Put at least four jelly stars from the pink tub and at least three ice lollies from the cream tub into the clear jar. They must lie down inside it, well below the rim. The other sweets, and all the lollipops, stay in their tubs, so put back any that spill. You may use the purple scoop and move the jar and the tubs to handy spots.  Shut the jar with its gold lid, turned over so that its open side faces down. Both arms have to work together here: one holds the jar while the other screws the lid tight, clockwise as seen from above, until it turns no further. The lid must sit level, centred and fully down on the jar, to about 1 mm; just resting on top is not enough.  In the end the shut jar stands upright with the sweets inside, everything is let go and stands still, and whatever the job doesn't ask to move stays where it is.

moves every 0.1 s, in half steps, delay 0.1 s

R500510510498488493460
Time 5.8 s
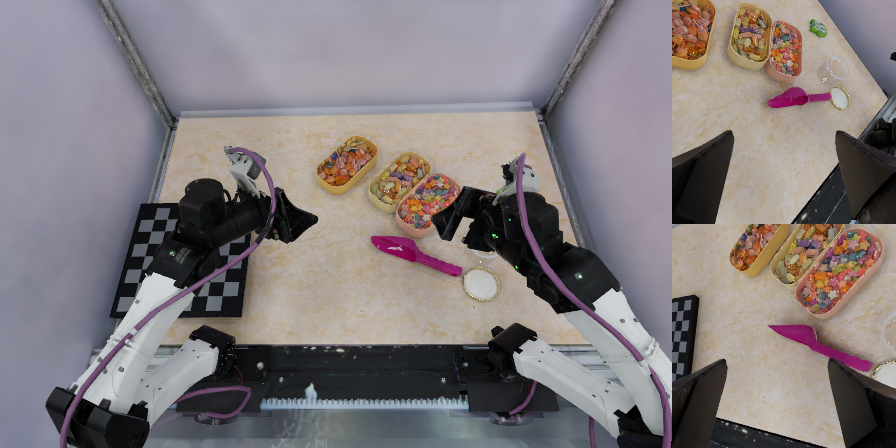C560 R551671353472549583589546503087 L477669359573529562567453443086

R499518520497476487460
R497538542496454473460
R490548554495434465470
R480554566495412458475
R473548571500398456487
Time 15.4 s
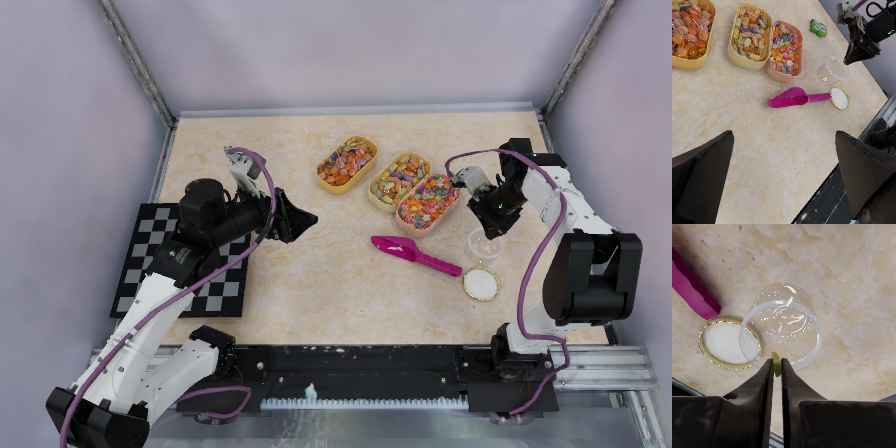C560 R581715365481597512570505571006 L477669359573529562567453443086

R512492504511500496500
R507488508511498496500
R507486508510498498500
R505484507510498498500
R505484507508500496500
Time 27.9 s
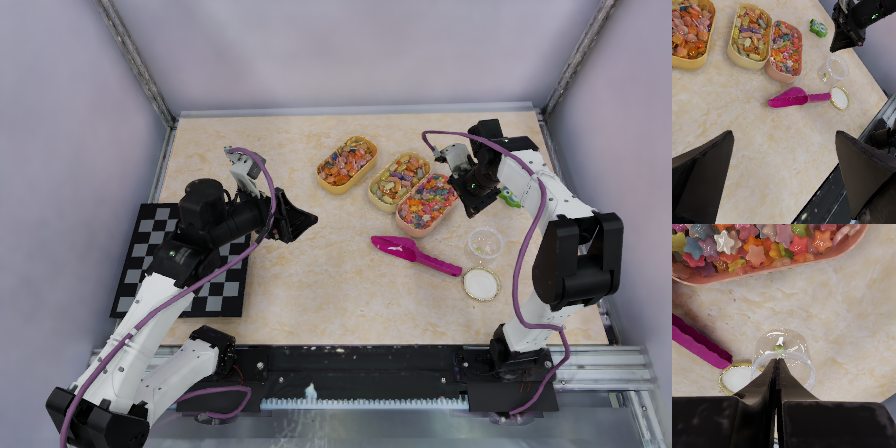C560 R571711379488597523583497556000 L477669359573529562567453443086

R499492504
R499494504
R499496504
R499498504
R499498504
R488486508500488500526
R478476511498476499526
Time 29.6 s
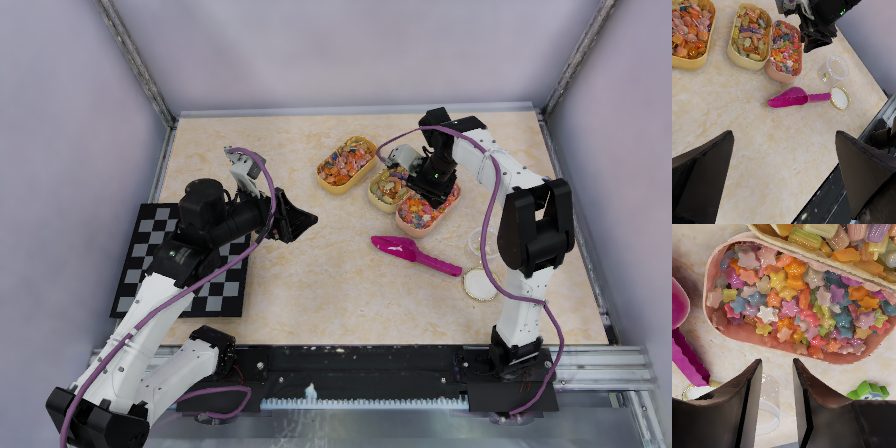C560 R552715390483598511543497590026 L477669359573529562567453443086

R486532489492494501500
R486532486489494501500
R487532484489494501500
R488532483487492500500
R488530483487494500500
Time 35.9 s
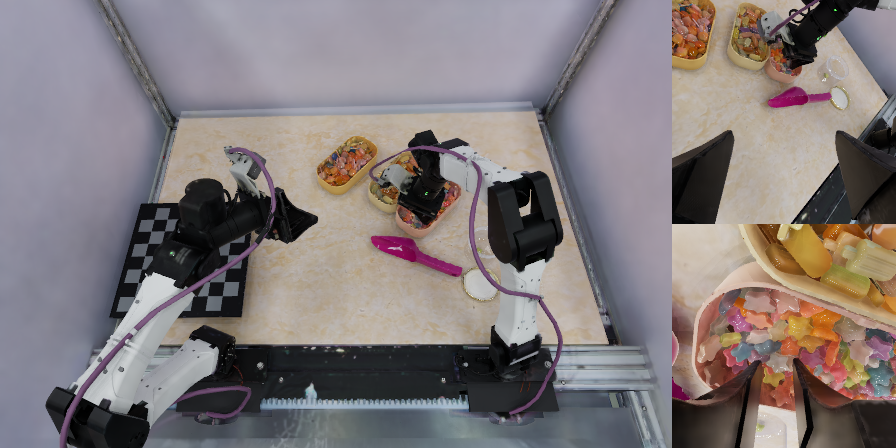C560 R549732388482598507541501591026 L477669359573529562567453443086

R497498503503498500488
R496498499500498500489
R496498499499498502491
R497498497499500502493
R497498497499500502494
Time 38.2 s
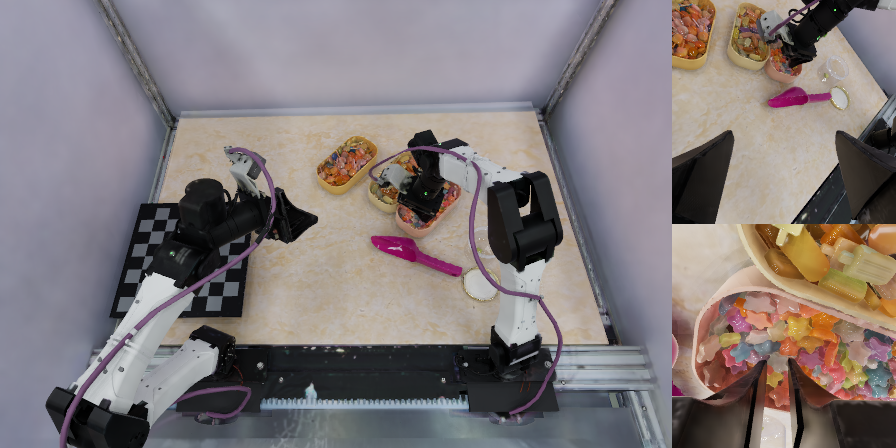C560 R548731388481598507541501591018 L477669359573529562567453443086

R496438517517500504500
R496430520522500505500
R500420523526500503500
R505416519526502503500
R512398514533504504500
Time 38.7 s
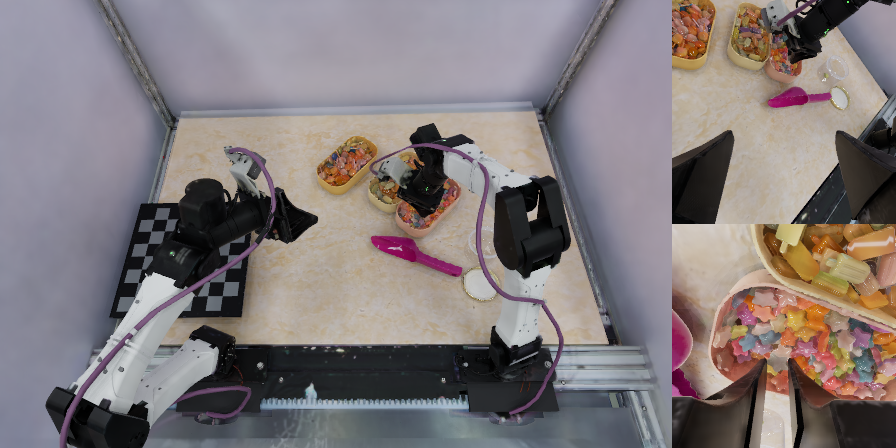C560 R546724389476596513540498592018 L477669359573529562567453443086

R518382509539506506500
R552402483523532503500
R586434457503560500500
R623478430481588498500
R654510408467604496500
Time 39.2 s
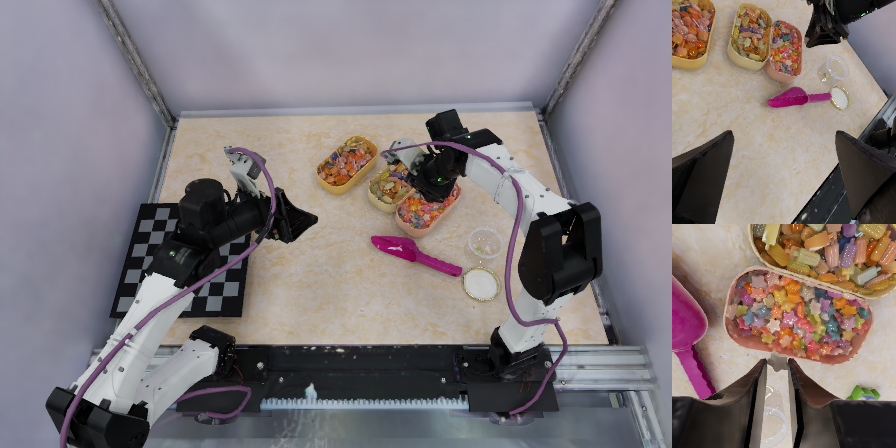C560 R549706388472591529550488586018 L477669359573529562567453443086

R654522401464604494500
R641518405468596492500
R619522419479568491500
R607534427488542490500
R587536439492522488500
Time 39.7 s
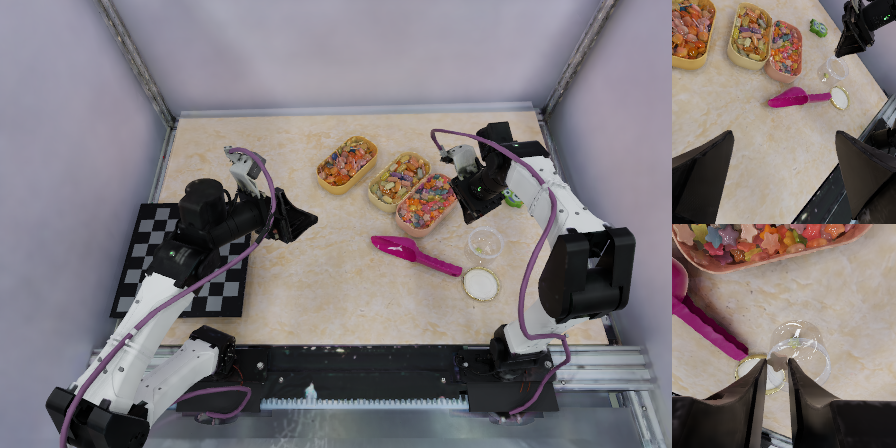C560 R571709373482596523586504551018 L477669359573529562567453443086

R570530458497512487500
R545514485504504488500
R532508495504502488500
R528502500506502489500
R527500501506502489500
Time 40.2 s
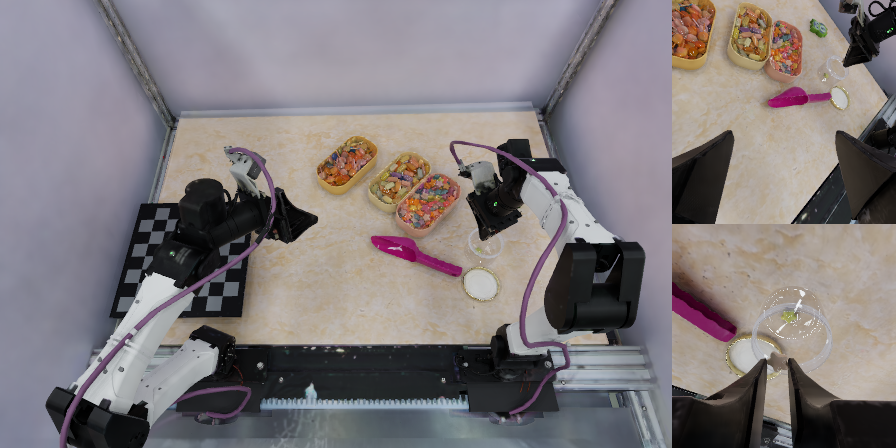C560 R578713366485597520589505544018 L477669359573529562567453443086

R526502500503502490500
R525502497503502490500
R522502498502504491500
R520502498502502491500
R514500501501502493500
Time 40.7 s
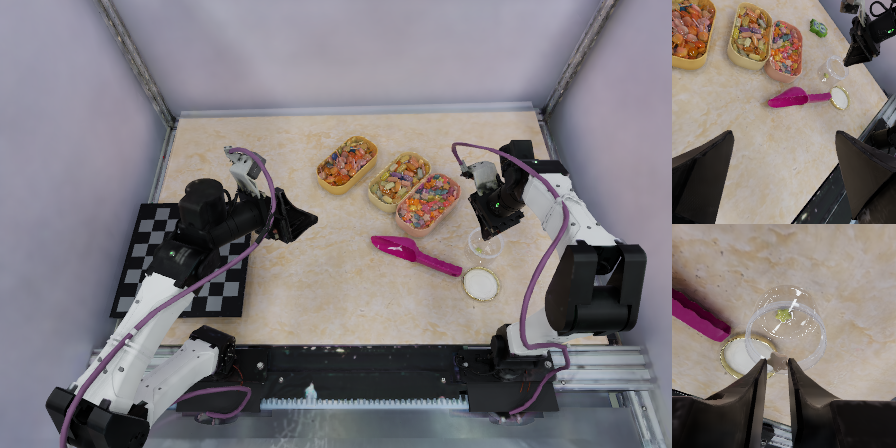C560 R580713366486597522590503544018 L477669359573529562567453443086

R509500502
hold
hold
hold
hold
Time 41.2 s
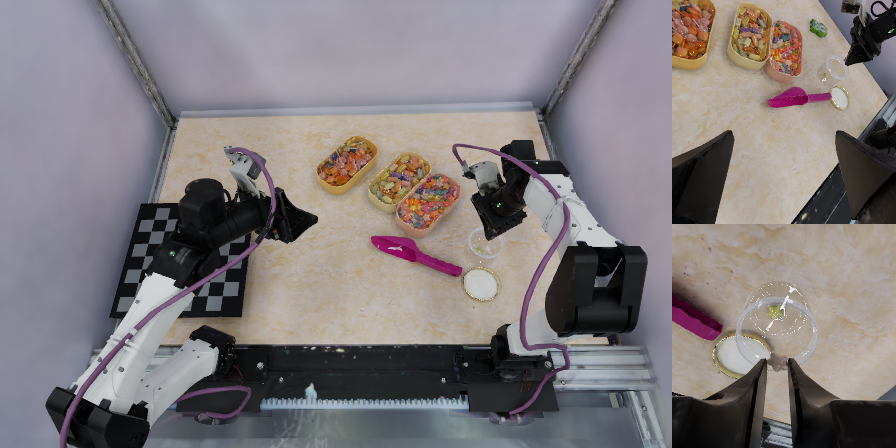C560 R582713366489597522590500544018 L477669359573529562567453443086

hold
R499516502
R499532502
R499550502
R498562499
R497566503
R499568507
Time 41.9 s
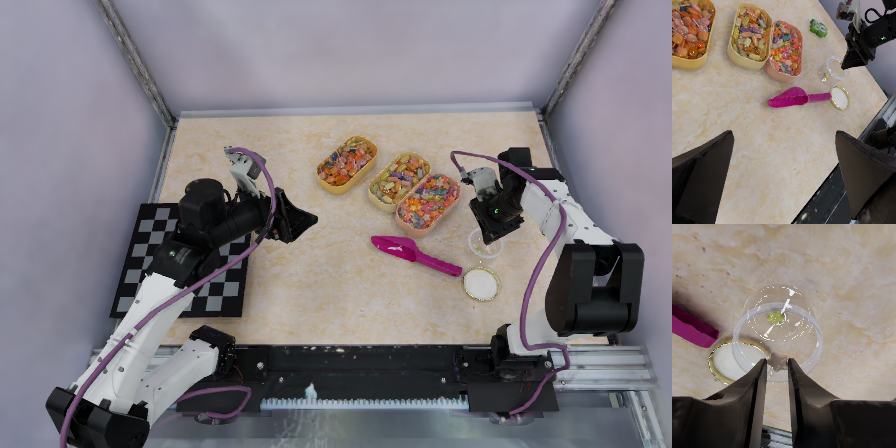C560 R582719365489597522590500544018 L477669359573529562567453443086

R498558509
R498548509
R500530510
R499520507
R499514504500500500514
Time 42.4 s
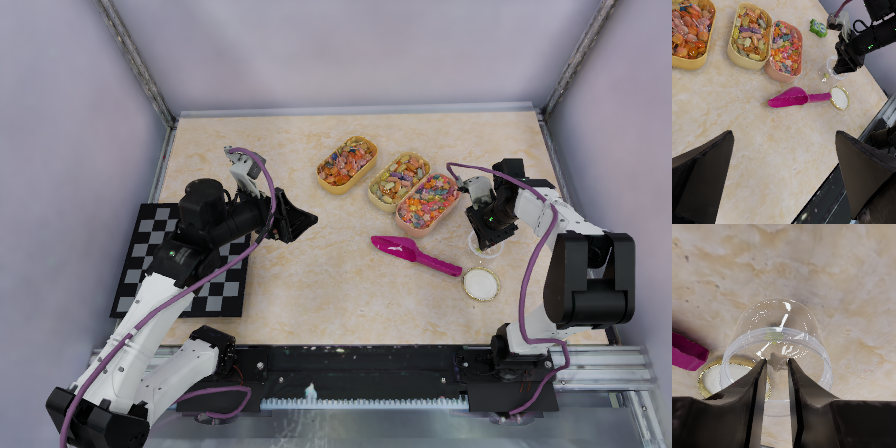C560 R582727366490597523590500544018 L477669359573529562567453443086

R498514499499500502506
R498514496
R498514493
R499512494
R498508496
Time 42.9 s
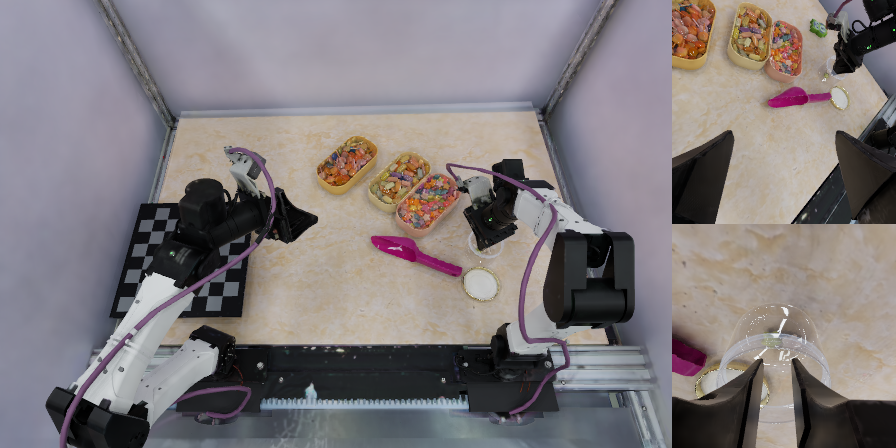C560 R582728366490597523590499544024 L477669359573529562567453443086

R498504499
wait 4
R498468499
R498436499
R494384508
R491338521
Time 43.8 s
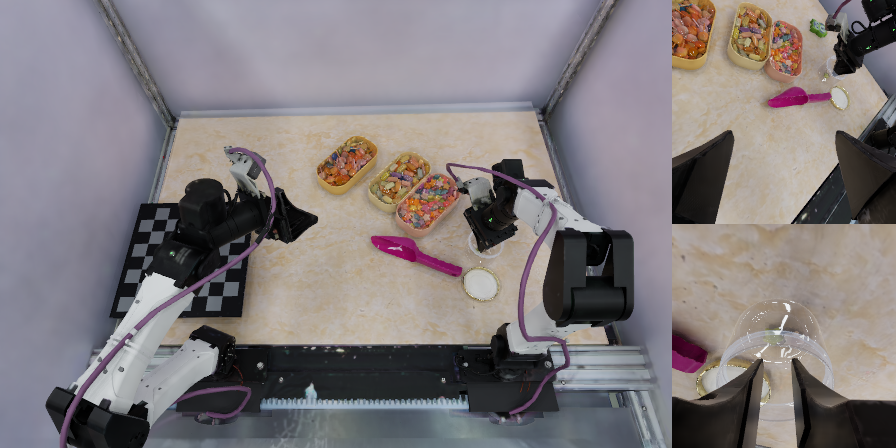C560 R582726366490597521590500544024 L477669359573529562567453443086

R464362566506508502500
R439410598503516503500
R419470622496522505500
R412506637490526502500
R426518633494528501500
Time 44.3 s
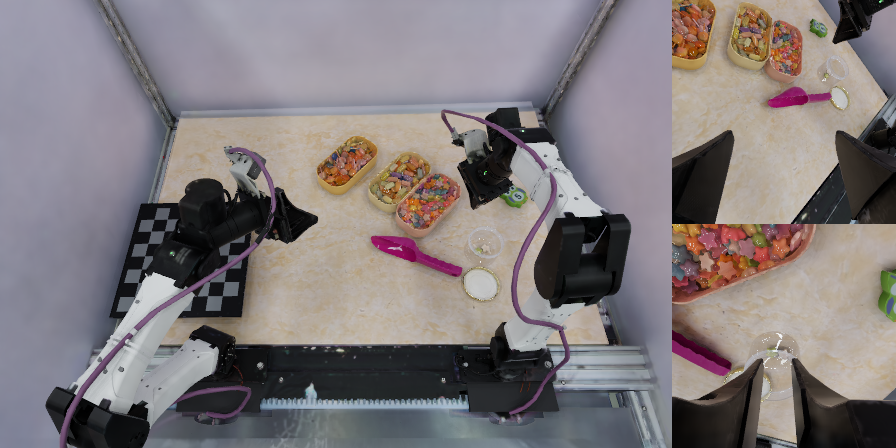C560 R574708387488595527591500541024 L477669359573529562567453443086

R437510626501528498500
R451524596504522498500
R461542574503516497500
R472546544501510496500
R477534541504508495500
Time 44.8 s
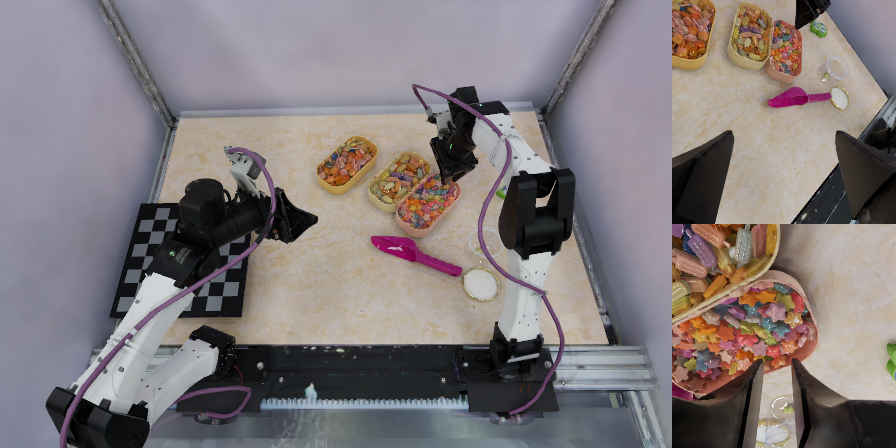C560 R563717407489596525595502531024 L477669359573529562567453443086

R482508535508506496500
R486486530513504497500
R490476525513504497500
R492476519510504498500
R492478517508504496500
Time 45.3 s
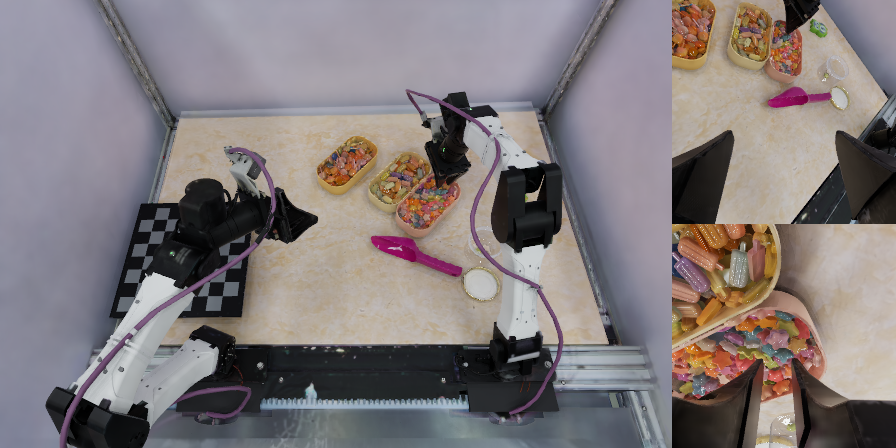C560 R562723410490597524595502530024 L477669359573529562567453443086

R492478517508504496500
R493482512507502498500
R493490505
R499496502
R502496501
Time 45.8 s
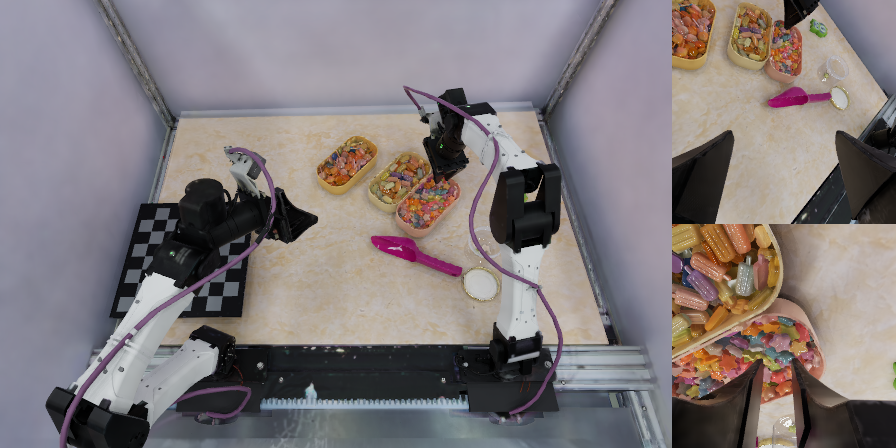C560 R560721412491596528596500529024 L477669359573529562567453443086

R502496501
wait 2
R505510504
R508522506
R508522506
R506522505
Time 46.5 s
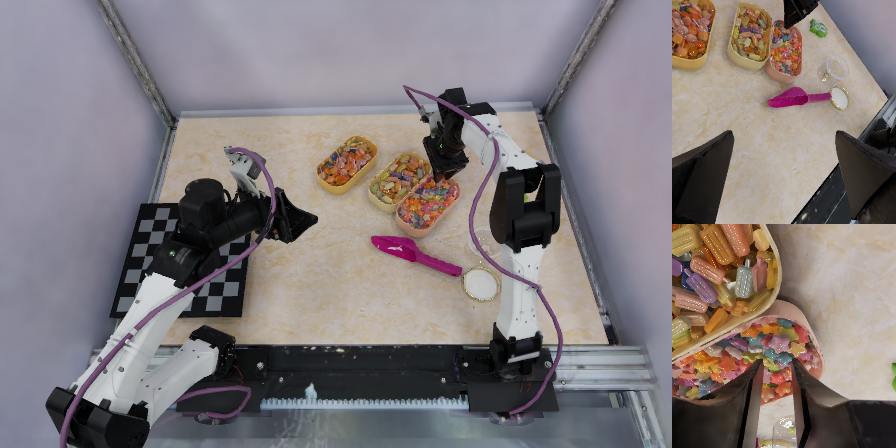C560 R560720413492595529596500528024 L477669359573529562567453443086

R504522498
R504524495
R505524494
R505524494
R505522494
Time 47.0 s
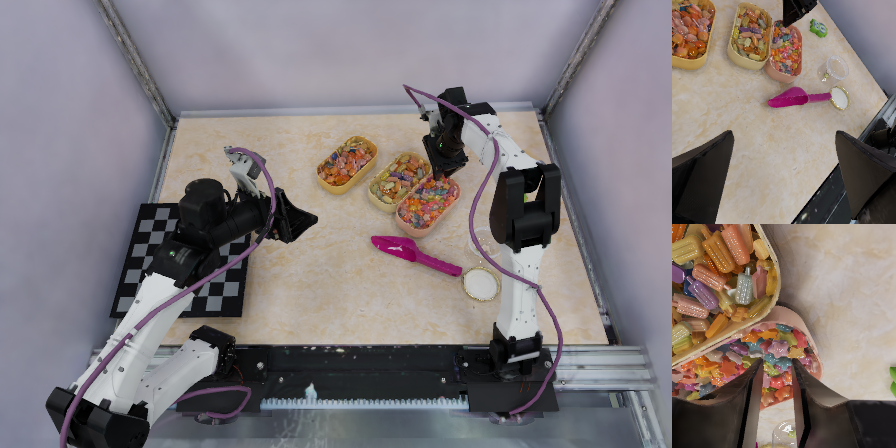C560 R560720414491595530596500528024 L477669359573529562567453443086

R506520492
R505514494
R505504497
R504498501
R503496503
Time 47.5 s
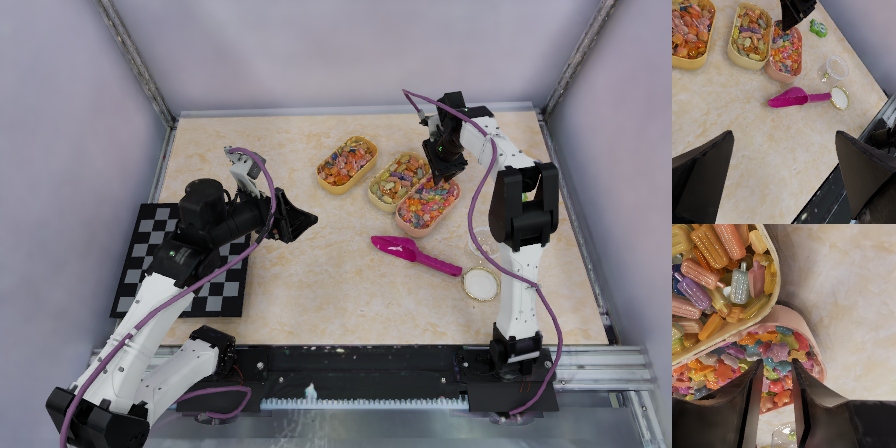C560 R561724413492596528596500529024 L477669359573529562567453443086

R502496501
R499496502
R497496500
R497496500
R497496500
R497496500
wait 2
R497506500
R497514500
R497520500
R498528499
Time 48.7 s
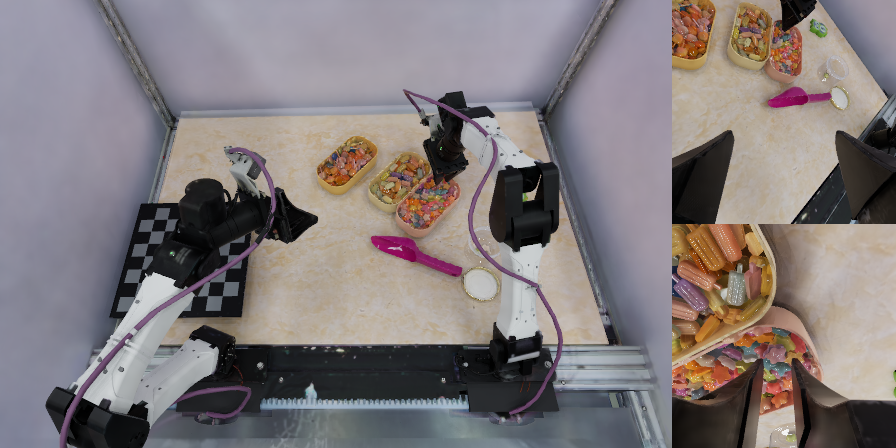C560 R561724413492596528596500529024 L477669359573529562567453443086

R498520499
R497514500
R498510499
R498510499
R498510496
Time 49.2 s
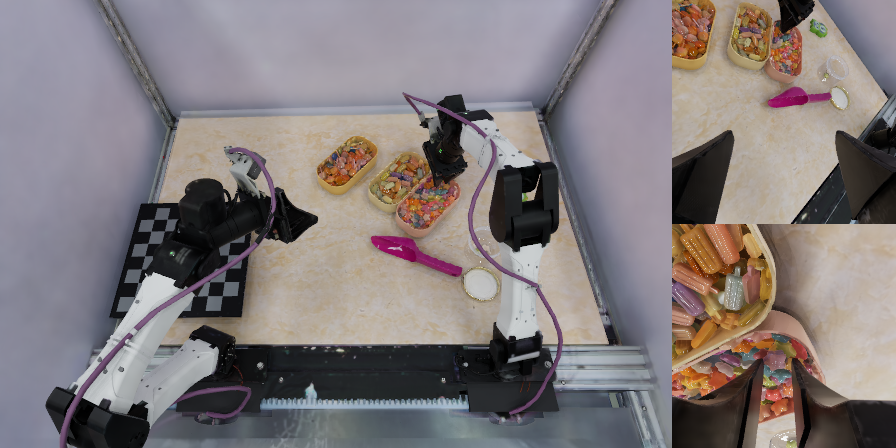C560 R561726413492595529596499529024 L477669359573529562567453443086

R498510496
R498508496
R498506499
R498504499
R498504499
R498504499
R498504499
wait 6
R500504500498500499494
R500502500500500500494
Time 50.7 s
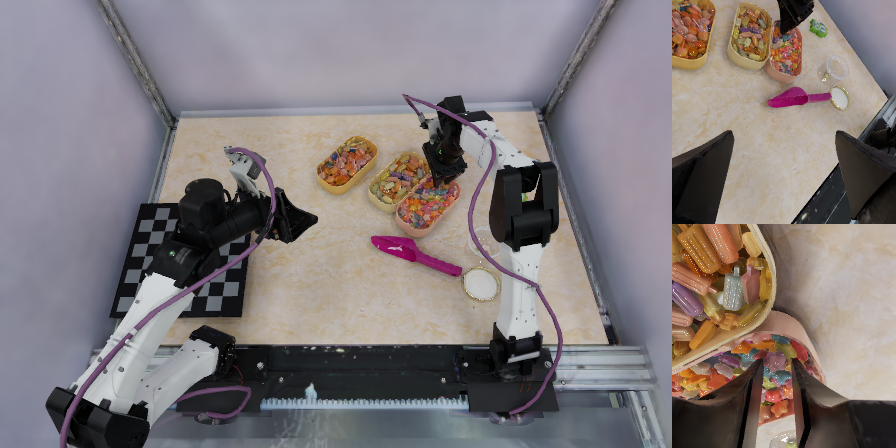C560 R561727413492595529596500529023 L477669359573529562567453443086

R501502498498500499488
R503502500498500499491
R501502498498500499493
R501502498498500499494
R501502498498500499494
R501502498498500499504
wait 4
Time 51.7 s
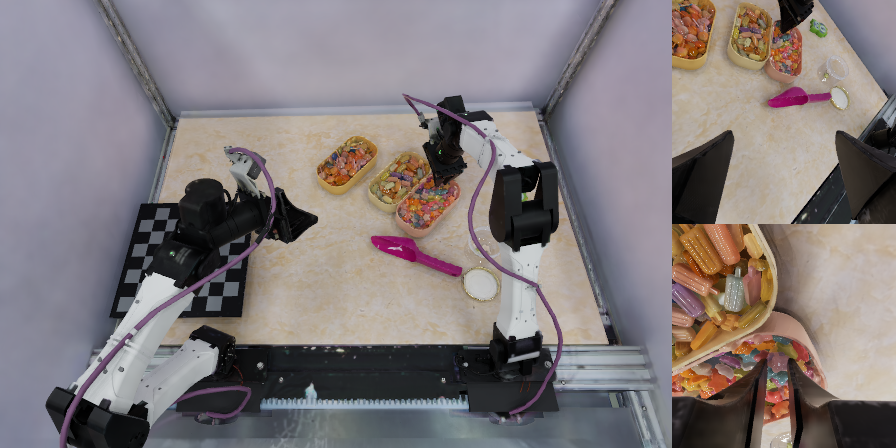C560 R561727413491595529596500529017 L477669359573529562567453443086

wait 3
R501488498503502500500
R500474500507500501500
R500464500509500502500
R499452502512500502500
R499454502512500502500
R499454502512500502500
R500454500512500502500
R500454500512500502500
R500454500512500502500
R499456502512500502500
R498456509512500502500
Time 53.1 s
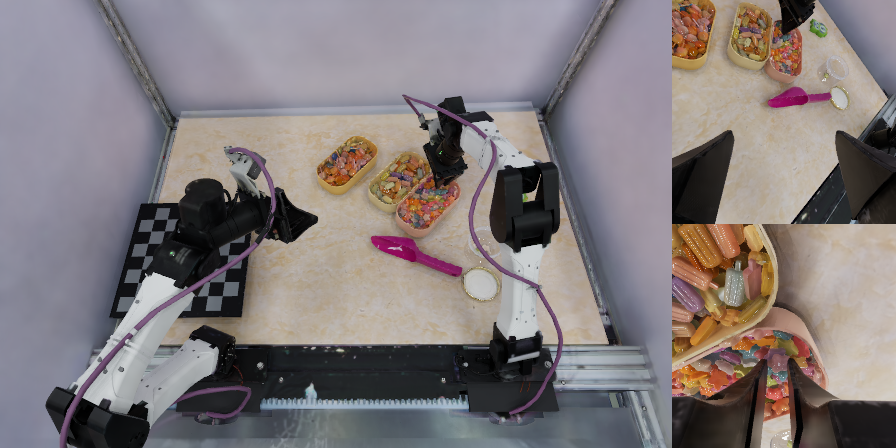C560 R561726412492596528596500529017 L477669359573529562567453443086

R497464510512500502500
R498478509507500501500
R499494507
R498504506
R498506506
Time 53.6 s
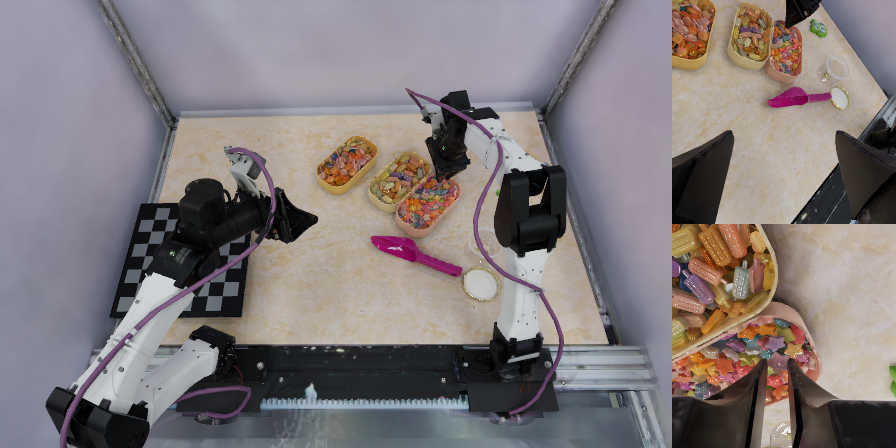C560 R561720413491594533596499529017 L477669359573529562567453443086

R498504506
R498504506
R498504506
R499504504
R497504503
R497506503
R499506502
R499506502
R498508499
R500508497
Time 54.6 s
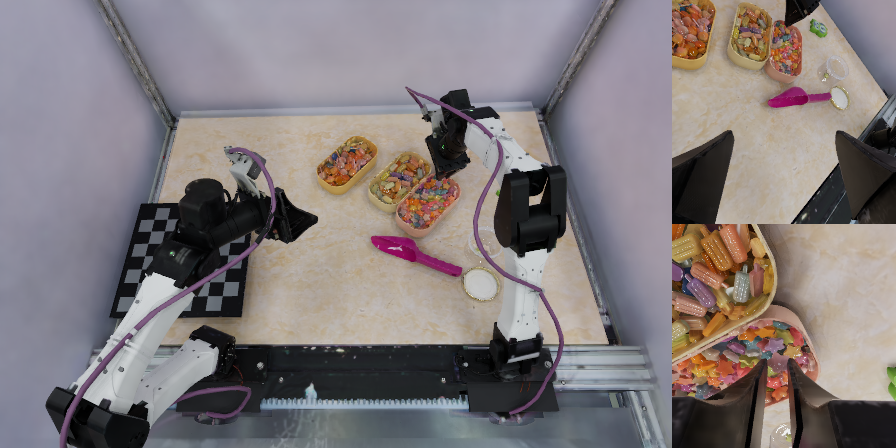C560 R561720413491594534596499529017 L477669359573529562567453443086

R500508497
R500490497502500501500
R498472496506500502500
R502438491516500503500
R503404487526500506500
R525402440516520505500
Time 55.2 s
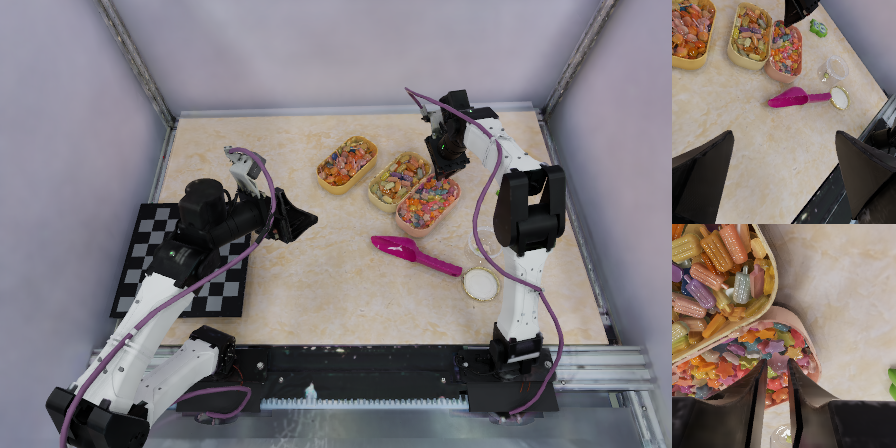C560 R561720413491593534596499529017 L477669359573529562567453443086

R548410400503540503500
R569440358487558503500
R583476330475566503500
R593504318466570501500
R592510322464570500500
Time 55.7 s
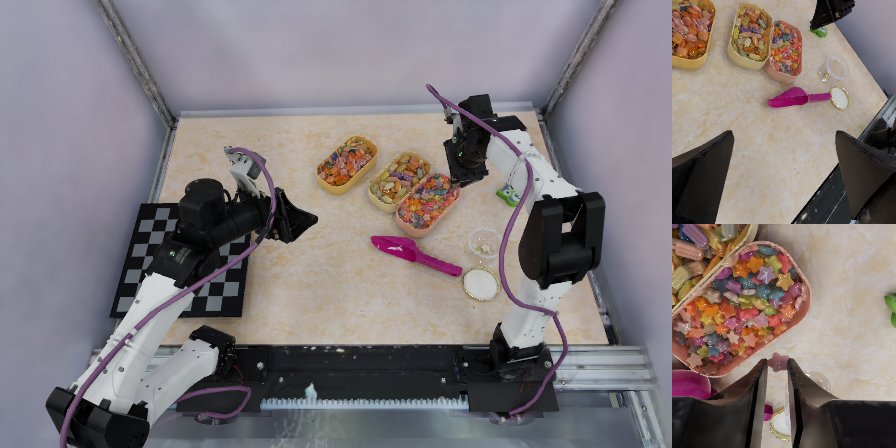C560 R568708395497593536600501508017 L477669359573529562567453443086

R575518347476552498500
R560526366484532500500
R544530394490518500500
R532524425497510500500
R520512462
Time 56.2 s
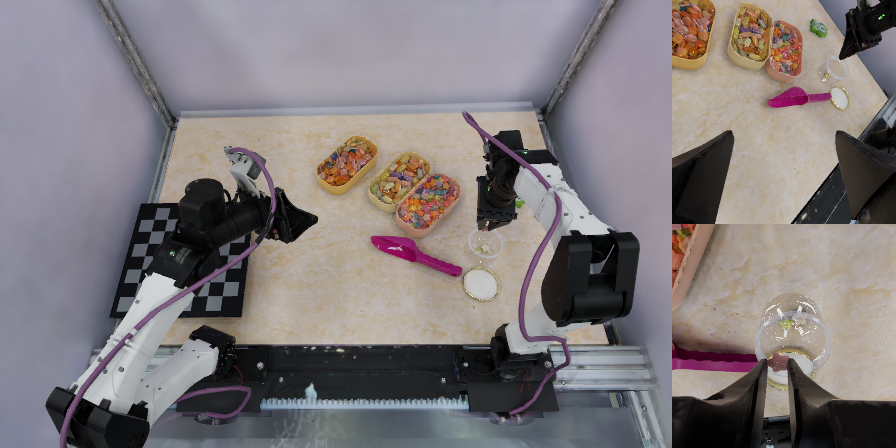C560 R579712371505597523599499483017 L477669359573529562567453443086

R512506479
R510500488
R509498489
R508500483
R508500483
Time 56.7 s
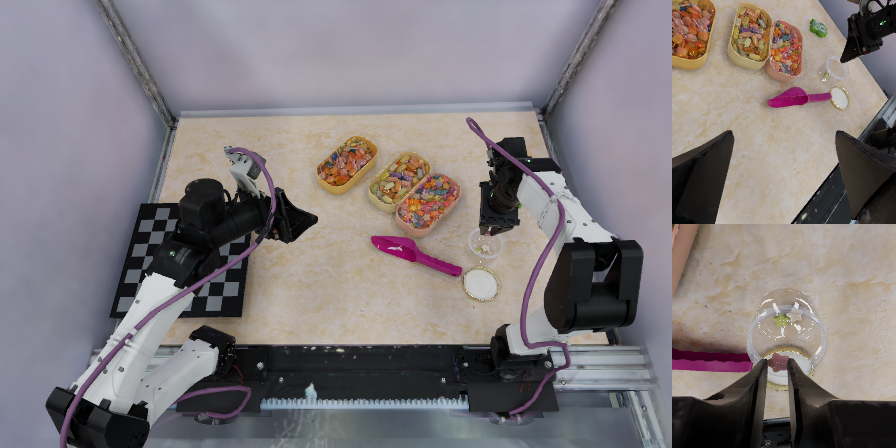C560 R581714368505597524598499482017 L477669359573529562567453443086

R507498485
R503498490
R499500494
R499504494
R498502496
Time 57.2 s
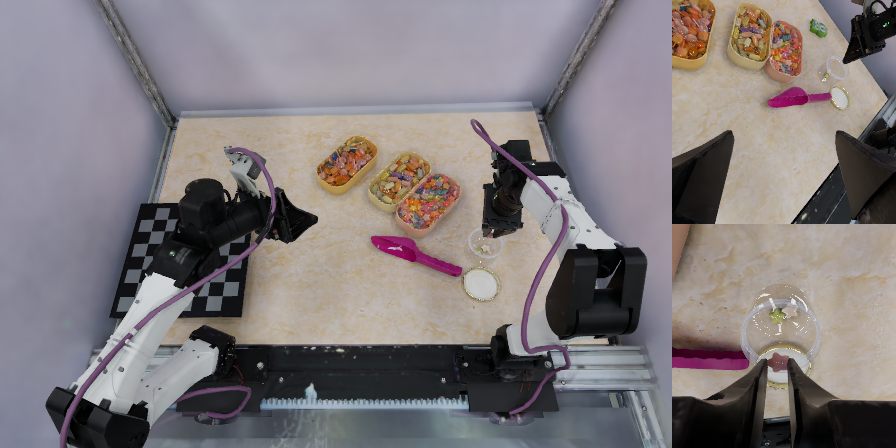C560 R582713367505597525598500480017 L477669359573529562567453443086

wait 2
R501516498
R504532498
R504550498
R503556505
R502560514
R499560520
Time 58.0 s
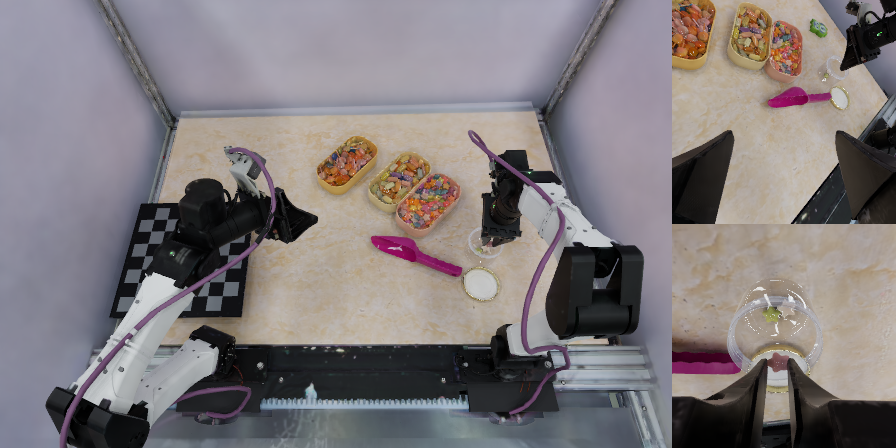C560 R583720364506597522598499481017 L477669359573529562567453443086

R501554521
R499546520
R499528520
R498518519
R499512514503500500514
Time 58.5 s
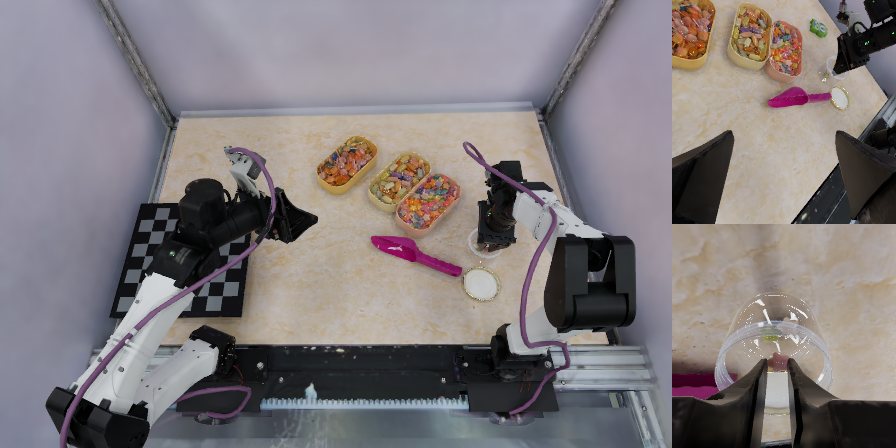C560 R583727365506597523598499481017 L477669359573529562567453443086

R498510512500500500506
R499512507
R499512507
R499508507
R499502507
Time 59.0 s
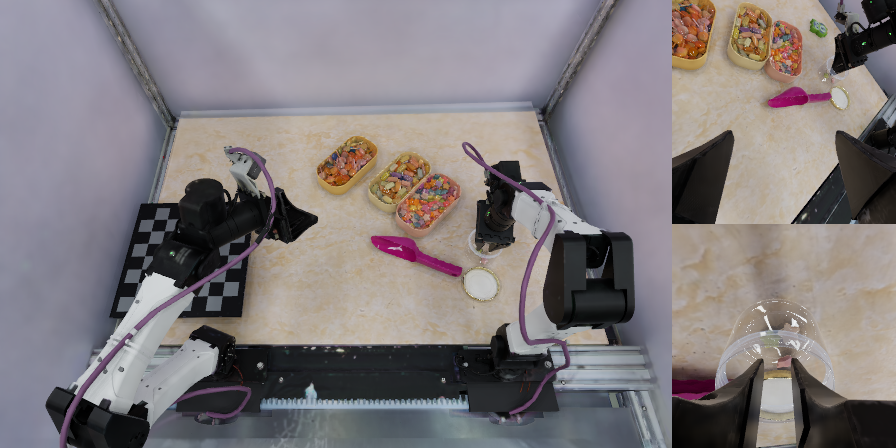C560 R583729365506597523598499481023 L477669359573529562567453443086

R499498507
R499496504
R499496504
R500496503
R499496502
R499496502
R500496503
R500498503
R500498503
R499498502
R499470502
R499442502
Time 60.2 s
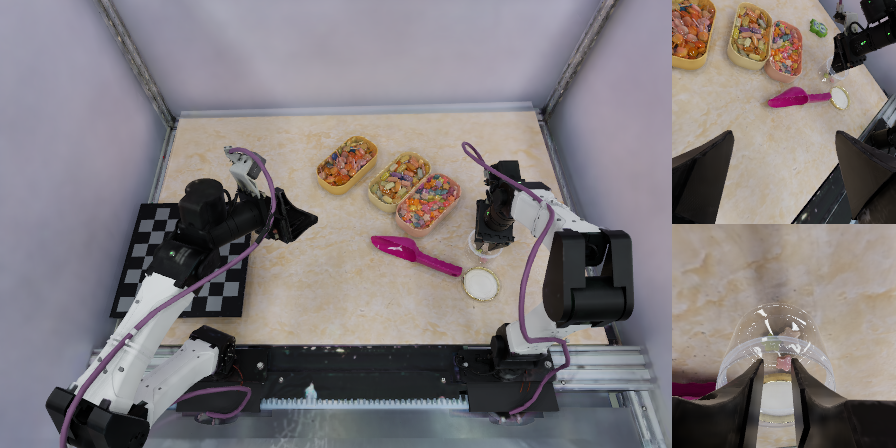C560 R583729366506597524598499481023 L477669359573529562567453443086

R497394500
R496362492
R449382505489496501500
R404420517480490502500
R362476528468488502500
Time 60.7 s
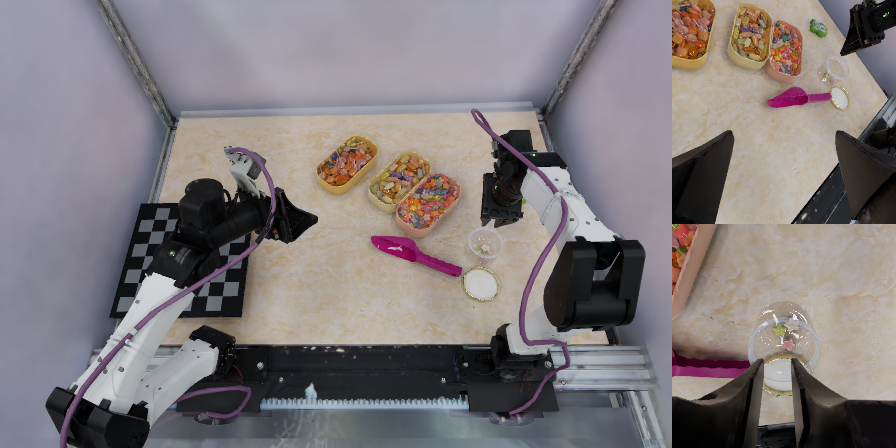C560 R580708374505595529598501482023 L477669359573529562567453443086

R350516530458488502500
R375540525460496499500
R396542524470502499500
R424550511481506498500
R439560505487508497500
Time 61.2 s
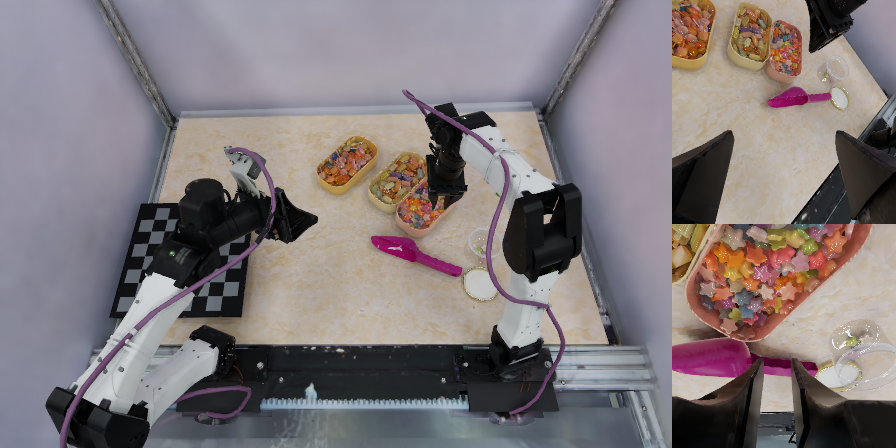C560 R554710385501599515600500494023 L477669359573529562567453443086

R457554499491506498500
R468546505496506499500
R479526506
R489512504
R494506501
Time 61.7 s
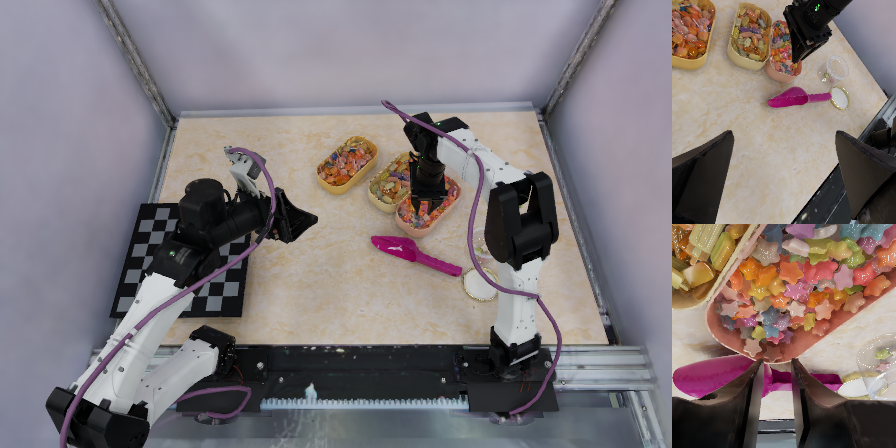C560 R546719386502600509600499492023 L477669359573529562567453443086

R494504498
R495504496
R495504496
R497504495
R498504496
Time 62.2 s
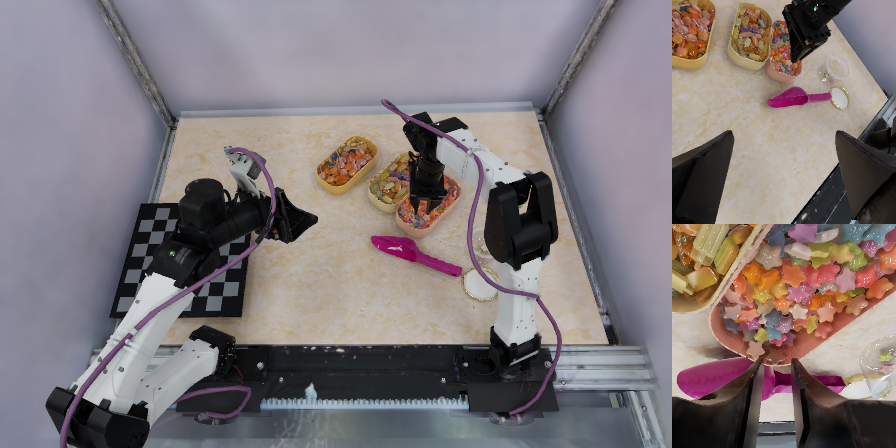C560 R545719387502600510600499491023 L477669359573529562567453443086

R500504497
R503504497
R503504497
R503504497
R503504497
R503504497
R503504497
R503504497
R503504497
R503502497
